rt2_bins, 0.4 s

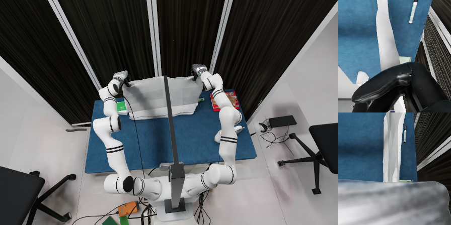R 648 -189 354, 0 53 -85, 100 0 0, 8, tips -18 98 105, -36 111 135, -42 82 97, -58 80 89, -63 82 58. L 641 216 348, 0 -50 -87, 100 1 0, 9, tips 5 95 113, 22 106 139, 29 81 92, 42 77 76, 60 72 74. Camera -182 18 1334, 51 -3 -86, -8 -100 -2

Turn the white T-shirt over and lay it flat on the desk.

0 128 128 128 128 128 127 255 128 128 128 128 128 128 128 128 128 128 128 128 128 128 128 128 128 128 128 128 128 255 128 128 128 128 128 128 128 128 128 128 128 128 128 128 128
